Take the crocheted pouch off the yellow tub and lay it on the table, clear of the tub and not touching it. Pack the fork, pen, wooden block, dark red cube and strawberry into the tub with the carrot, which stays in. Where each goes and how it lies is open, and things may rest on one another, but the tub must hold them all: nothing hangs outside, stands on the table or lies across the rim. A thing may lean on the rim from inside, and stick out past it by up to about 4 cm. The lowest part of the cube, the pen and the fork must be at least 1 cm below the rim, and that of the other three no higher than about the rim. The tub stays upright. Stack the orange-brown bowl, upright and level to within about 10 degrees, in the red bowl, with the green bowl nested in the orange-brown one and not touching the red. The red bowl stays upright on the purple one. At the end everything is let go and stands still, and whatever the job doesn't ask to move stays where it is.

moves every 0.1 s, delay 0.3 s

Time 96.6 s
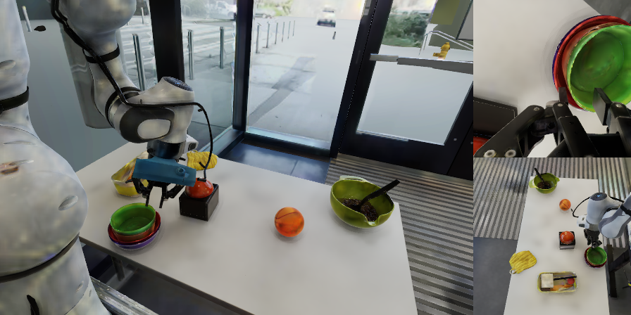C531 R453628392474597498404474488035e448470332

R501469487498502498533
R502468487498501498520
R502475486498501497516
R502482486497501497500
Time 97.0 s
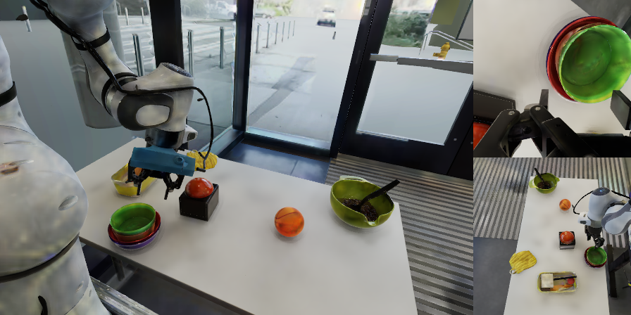C531 R452620392474597498404474488070e442467324

R501489486497501497500
R500493486497501498500
R500495487497501498500
R500495487497501498500
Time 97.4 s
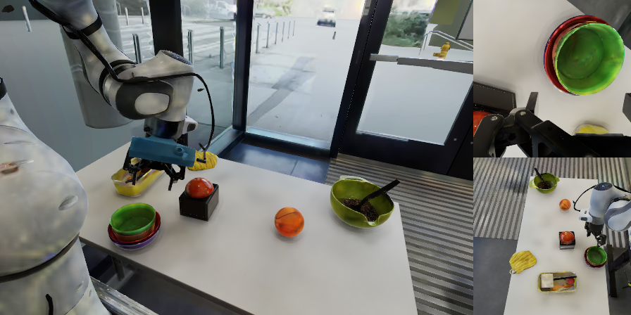C531 R453615392474597499404474488088e438466318

R501495489497501498500
R501495493
R501496496
R500498499
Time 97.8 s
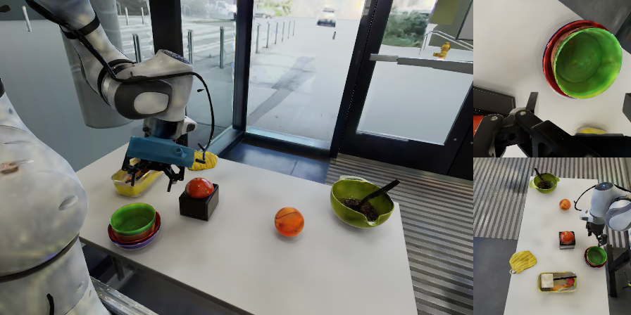C531 R453615390474597498404474489088e436466317

hold
hold
R500502501
R500502502
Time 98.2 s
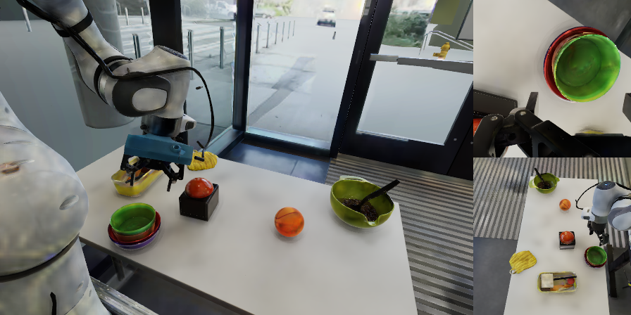C531 R453613388476597497403476490088e434466314

R500502502
R499502502
R499502502
R499502502
R499502502
R499502502
R499502502
R499502502
R499502502
R500501502
R500500503
R501500503
hold
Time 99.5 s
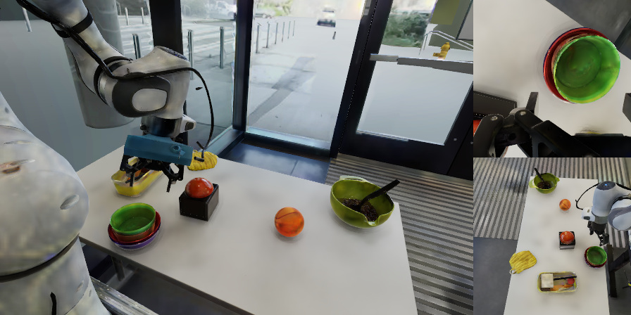C531 R453613388476597496404476490088e435466314

hold
hold
hold
hold
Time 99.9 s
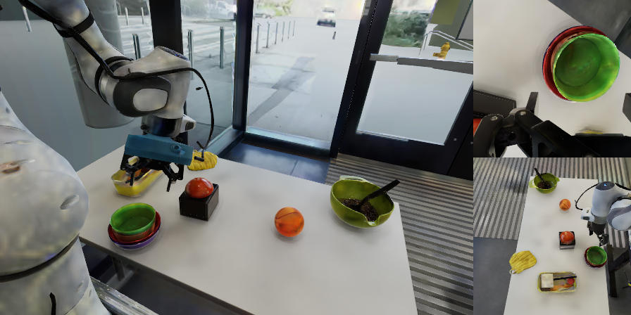C531 R452613388476597496404475490088e435466315

hold
hold
hold
hold
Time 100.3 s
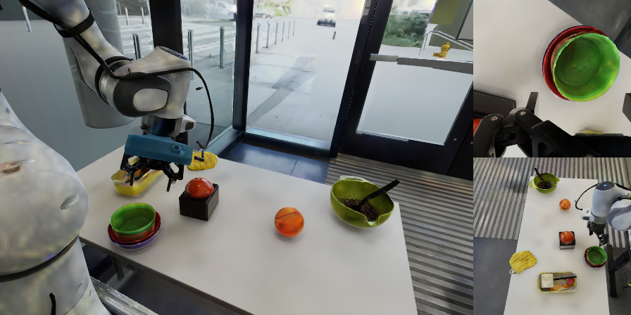C531 R452613388476597496404475490088e435466315

hold
hold
hold
hold
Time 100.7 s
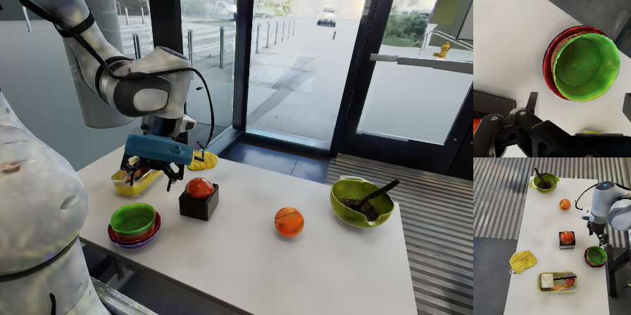C531 R453613388476597496404475490088e435466315

hold
hold
hold
hold
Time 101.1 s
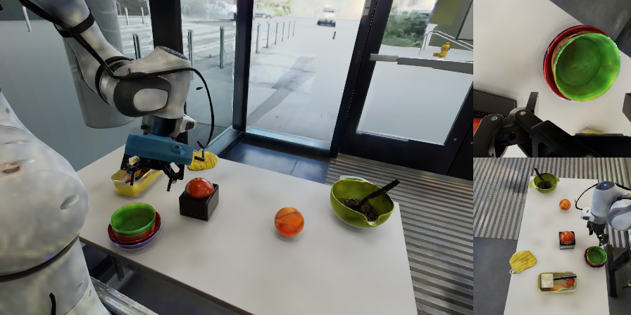C531 R453613389476597497404475490088e435466315

done
